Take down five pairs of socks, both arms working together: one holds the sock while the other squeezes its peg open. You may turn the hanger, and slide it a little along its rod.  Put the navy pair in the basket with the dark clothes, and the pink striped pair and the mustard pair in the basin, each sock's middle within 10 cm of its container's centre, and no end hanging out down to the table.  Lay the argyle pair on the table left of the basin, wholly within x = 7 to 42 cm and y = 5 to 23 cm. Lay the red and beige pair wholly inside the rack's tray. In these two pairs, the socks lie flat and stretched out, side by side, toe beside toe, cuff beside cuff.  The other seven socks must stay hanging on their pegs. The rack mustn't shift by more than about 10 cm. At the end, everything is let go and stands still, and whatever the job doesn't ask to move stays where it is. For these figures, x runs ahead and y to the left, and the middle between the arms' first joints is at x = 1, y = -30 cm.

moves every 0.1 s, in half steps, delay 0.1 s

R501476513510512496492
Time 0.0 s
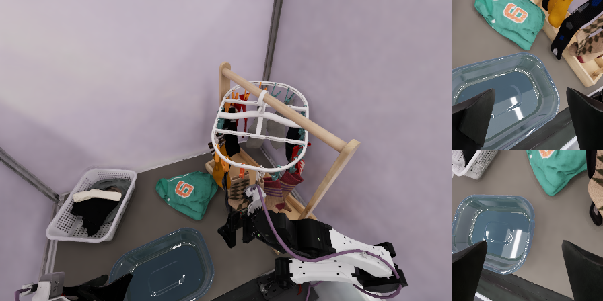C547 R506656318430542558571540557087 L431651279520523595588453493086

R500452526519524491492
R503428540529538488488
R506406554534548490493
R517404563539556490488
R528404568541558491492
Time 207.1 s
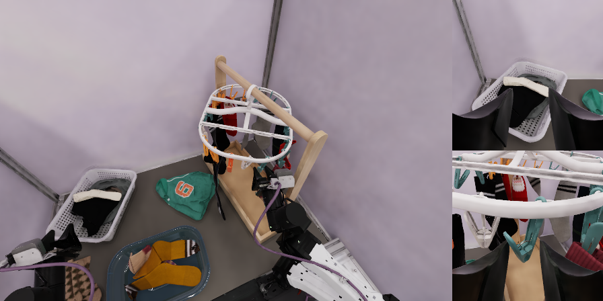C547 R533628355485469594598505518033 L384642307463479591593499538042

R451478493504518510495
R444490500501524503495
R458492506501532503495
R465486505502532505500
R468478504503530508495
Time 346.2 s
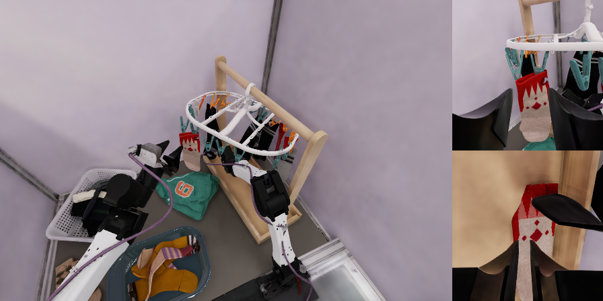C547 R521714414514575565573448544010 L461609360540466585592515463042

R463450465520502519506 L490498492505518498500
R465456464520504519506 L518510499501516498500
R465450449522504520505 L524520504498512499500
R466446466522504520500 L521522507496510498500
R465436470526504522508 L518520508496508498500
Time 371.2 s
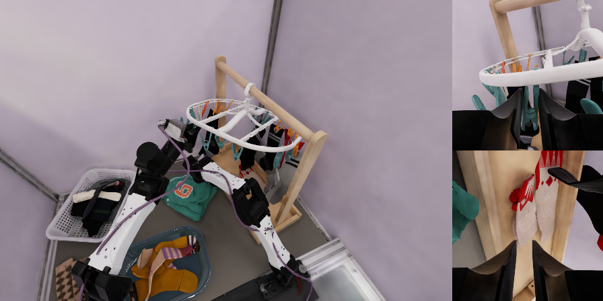C547 R502702392541569559563432536016 L478610384553467578585519450017

R502510501
R503512499
R501512498
R501512498
R501512498
R501510498
R501510498
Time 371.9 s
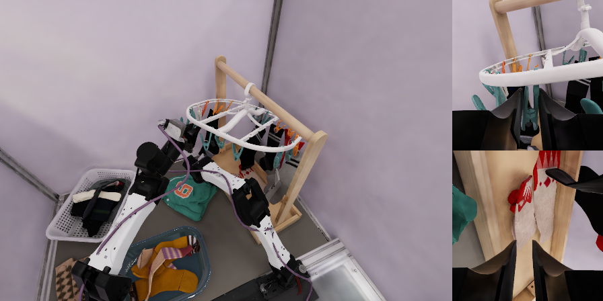C547 R502702393542569559563431536016 L478610384553467578585519450017

R501508498
R501506498
hold
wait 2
R515502495500504515509
R526504494502510531509
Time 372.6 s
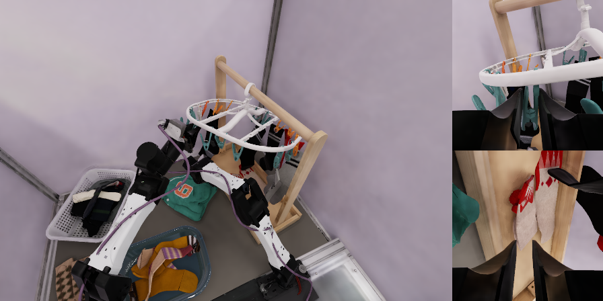C547 R502703393542569559563431536017 L478610384553467578585519450017

R540506493505514545515
R538488498509518562509
R534476508514522571514
R526480511515520573509
R519492506511516572514
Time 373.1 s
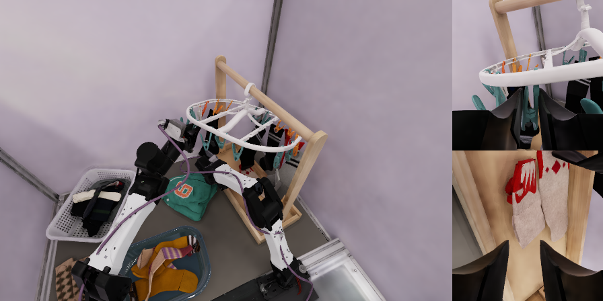C547 R513705390532576557580446527039 L478610384553467578585519450017

R516502504508510568509
R514504508500500563518
R514504512495488559513
R511504515489476552522
R508506512487466542514
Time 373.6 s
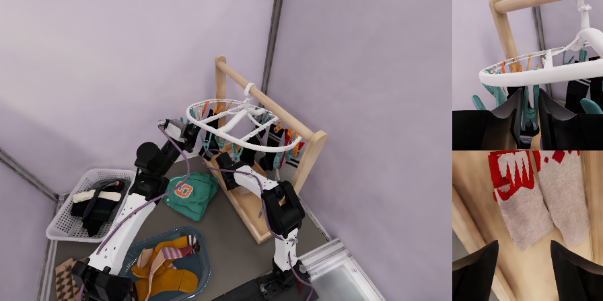C547 R521709389514583554593470522061 L478610384553467578585519450017

R501502509488462534510
R490496502493466527500
R489494500494468524514
R491492501495472522514
R499492502496474520510
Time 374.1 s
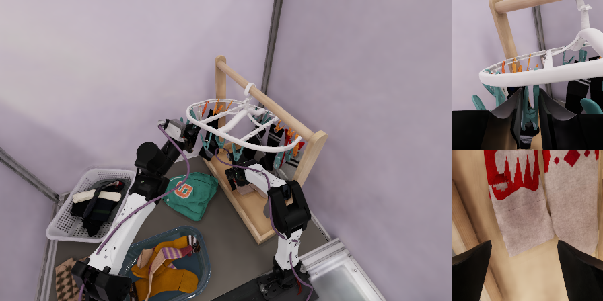C547 R524712390495589546592486537085 L478610384553467578585519450017

R503494503496474520500
R504494502496474520500
R502496501496476520500
R496494498498480516500
R493494497498484514500
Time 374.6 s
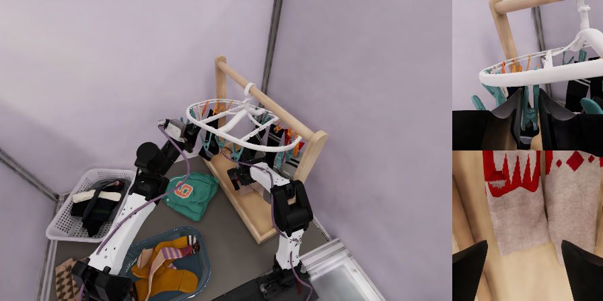C547 R527713392486590542589493545086 L478610384554467578584519450017

R489494495499488513500
R491492496500490511500
R493492497500492511500
R493492497501492509500
R494494498501494509500
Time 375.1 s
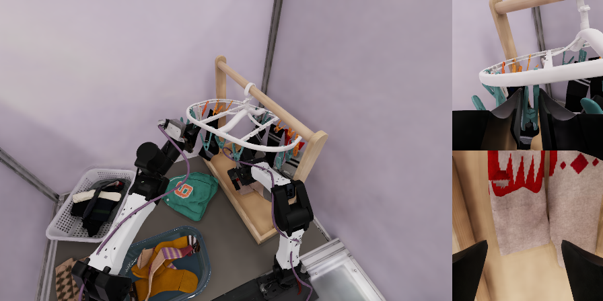C547 R526713391483590541588495548086 L478610384554467578584519450017

R496494498501496507500
R496492498
R497490501
R497490503
R498492504
